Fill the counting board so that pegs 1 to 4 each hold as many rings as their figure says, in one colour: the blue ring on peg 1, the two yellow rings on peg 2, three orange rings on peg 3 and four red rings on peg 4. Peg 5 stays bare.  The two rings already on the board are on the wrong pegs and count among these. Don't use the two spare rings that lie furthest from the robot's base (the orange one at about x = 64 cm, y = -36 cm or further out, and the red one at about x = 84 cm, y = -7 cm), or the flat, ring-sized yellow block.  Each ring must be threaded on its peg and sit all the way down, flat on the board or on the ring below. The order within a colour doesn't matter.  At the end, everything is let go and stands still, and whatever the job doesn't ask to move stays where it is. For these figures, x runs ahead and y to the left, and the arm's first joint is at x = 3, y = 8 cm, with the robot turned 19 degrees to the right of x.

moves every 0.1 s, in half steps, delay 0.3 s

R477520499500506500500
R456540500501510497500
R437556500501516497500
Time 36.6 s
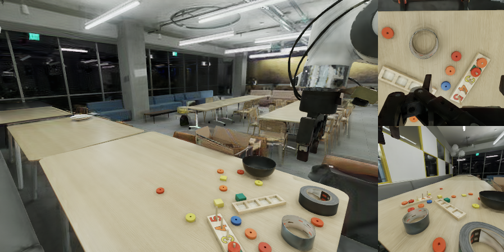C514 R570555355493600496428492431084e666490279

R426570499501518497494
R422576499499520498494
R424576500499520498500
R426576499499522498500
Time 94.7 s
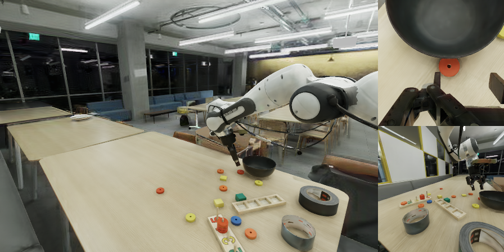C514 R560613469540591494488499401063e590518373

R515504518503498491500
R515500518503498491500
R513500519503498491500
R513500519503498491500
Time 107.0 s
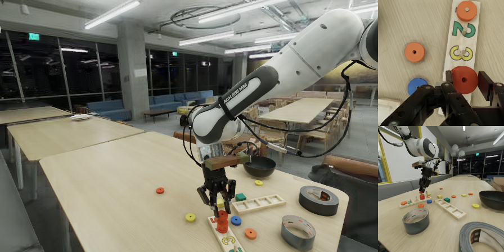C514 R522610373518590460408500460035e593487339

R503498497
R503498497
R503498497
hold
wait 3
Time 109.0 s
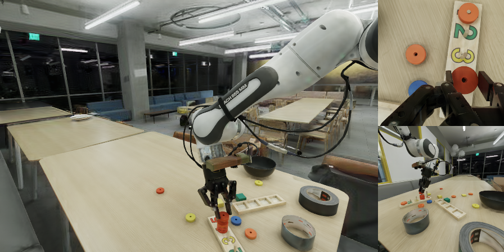C514 R523611373518589459409500460035e593487339

hold
R497502503
R496504506
R496506506
R497510505
R497512503
R497514503
R497518503
R497522505
R500500500
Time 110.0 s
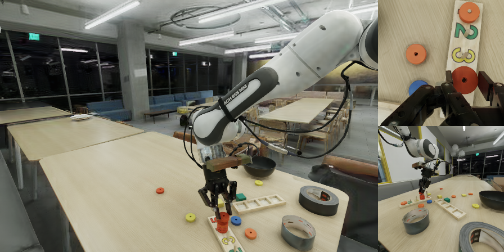C514 R524612373518589459409500460035e593487339

hold
hold
hold
R496498501
R492496503
R491498503
R487498504
R487500504
R487500504
R487504504
R487506504
R489512504
R492518503
R492520503
R492526503
R493532504
R493536504
R493542504
R494548506
R500500500
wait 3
R500490500
R498478501
R498480501
R498484501
R500488500
R501492497
R501492497
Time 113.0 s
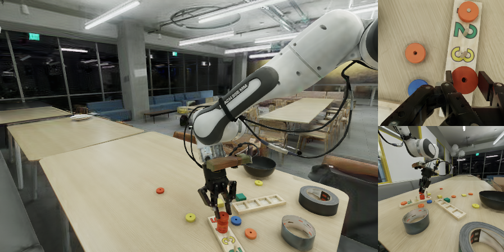C514 R523611373517590459408500460035e593487339

R501492497
R501492497
R501494497
R502494499
R504496499
R504496501
hold
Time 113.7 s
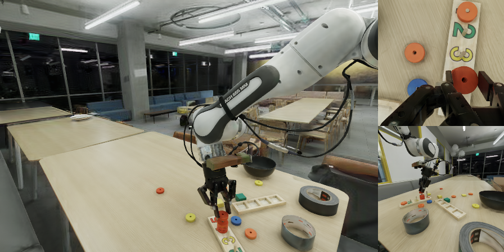C514 R523610373517590460409499459035e594486338

hold
hold
hold
hold
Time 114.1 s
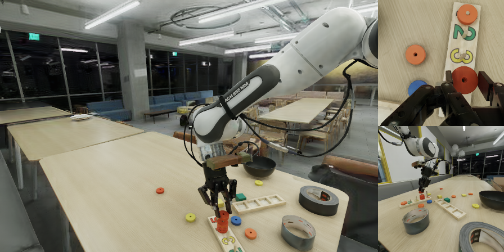C514 R523610373517590459409499460035e594486338

hold
R499506503
R501514502
R501514502
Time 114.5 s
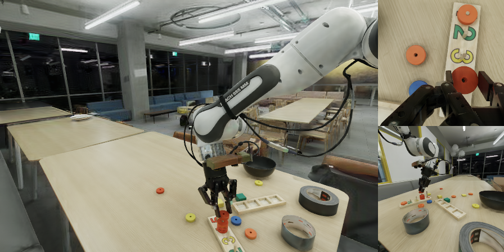C514 R523610373518590459408500460035e594486338

R501514502
R500514500
R500514500
R498512501
R498510501
R497506503
R495502504
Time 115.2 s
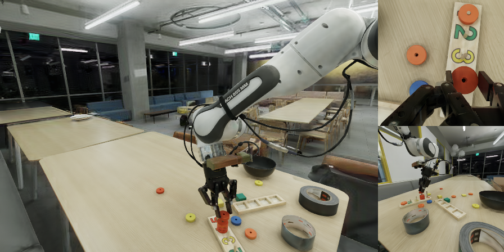C514 R524610373518589459408500460035e594487338

R495500504
R495500504
R497500503
hold
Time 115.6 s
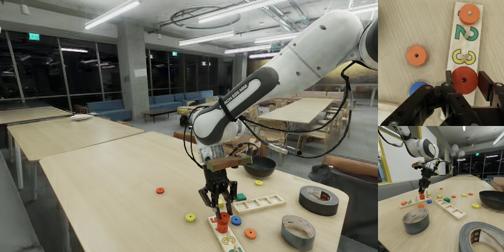C514 R524611372519589459408501460035e593487339

hold
hold
hold
R500500500
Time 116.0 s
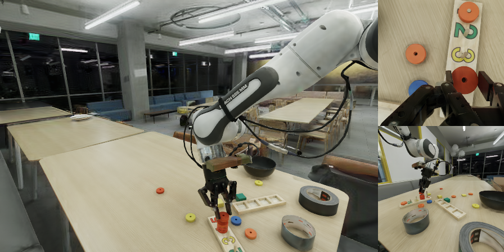C514 R523611373518590459408500460035e593487339

R500502500
R500506500
R500508500
R500510500
R500514500
R500518500
R501522497
R502524499
R502524499
R502522499
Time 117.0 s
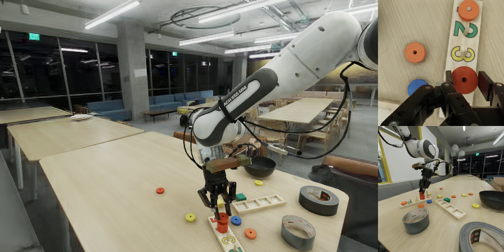C514 R523613373518590460408500460035e593487339

R502524499
R503528501
R503532501
R503532501
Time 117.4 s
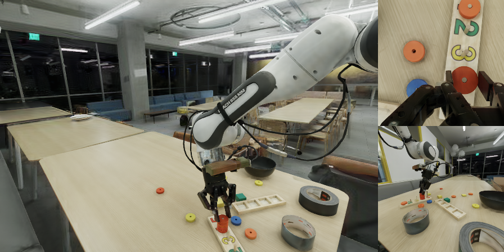C514 R523614373518590460408501460035e592488340

R500500500
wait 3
R500500500500500500517
R500500500500500500517
R500500500500500500517
R500500500500500500510
hold
hold
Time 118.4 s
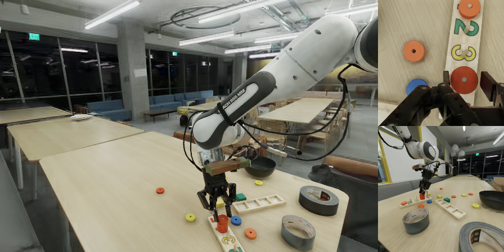C514 R523614373518590460408501460042e592488340

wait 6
R500478500
R500456500
R506454475509502503500
R518456448519506506500
R529470421526510508526
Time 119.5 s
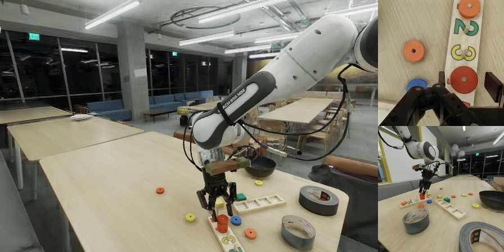C514 R523614374518590460408500460052e593488339

R538486405533512510526
R546498398535514511523
R551506399535514511514
R552510403535514511505
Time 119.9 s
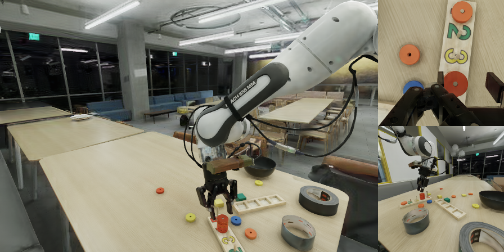C514 R522610369513593467408499461060e598484334

R551514407535514511500
R546520417534514512500
R542522429529514511500
R536520444524514509500
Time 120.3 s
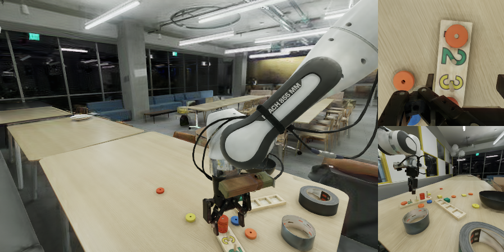C514 R524612357508598481406500465078e606478325

R529522465515512508500
R522522482510510505500
R515522493505508503500
R511522496503506501500
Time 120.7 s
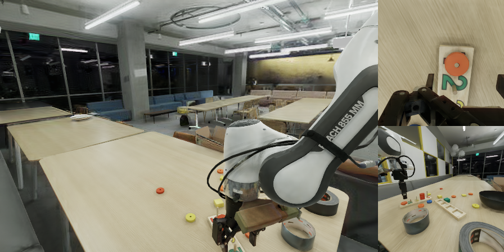C514 R528616346502600496405501468078e613475318

R508522497
R506526498
R506528498
R506526498
